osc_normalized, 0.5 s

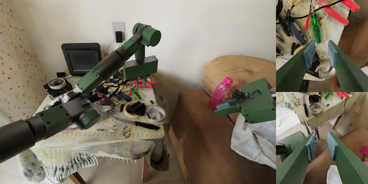R 473 -304 145, 32 55 -77, 87 -50 0, 24. L 689 -10 97, 15 -4 -99, 32 -94 8, 28. Base. Head 0 40. Camera 135 1 509, 77 0 -64, 1 -100 0

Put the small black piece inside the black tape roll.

[0.008, -0.022, 0.001, -0.009, -0.005, -0.008, 0.45, -0.198, -0.377, -0.323, -0.057, 0.065, 0.043, 0.32, 0.000, 0.000, -0.001, 0.000, 0.000]
